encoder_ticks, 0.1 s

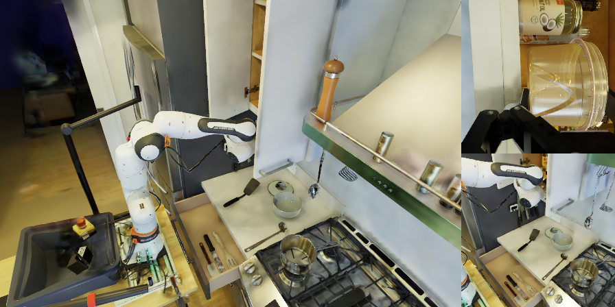R joints 1 1 -7 -109 143 145 -55, 758 -24 595, 96 25 14, -13 -4 99, 77. Camera -19 -980 1290, 36 72 -59, 89 -45 0
2062,2054,1967,810,3675,3698,1424,77

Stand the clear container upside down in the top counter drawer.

2060,1982,1968,754,3656,3715,1436,36
